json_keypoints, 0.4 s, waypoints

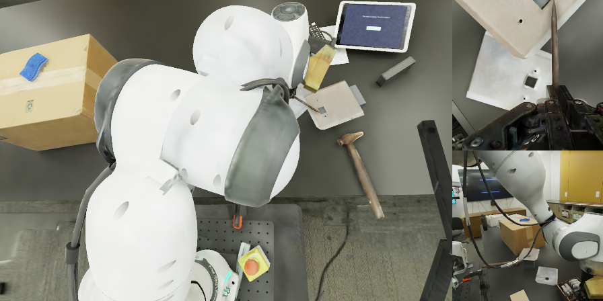R 574 -261 169, -4 -6 -100, -89 45 1, 10. Camera 147 -203 954, 28 20 -94, 3 -98 -20
{"arm": {"points": [578.5, -253.2, 288.8, 587.0, -267.4, 169.1, 560.4, -254.0, 169.3]}}

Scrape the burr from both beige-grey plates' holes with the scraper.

{"arm": {"points": [580.1, -251.4, 287.6, 585.0, -263.1, 167.9, 566.4, -253.9, 168.0]}}
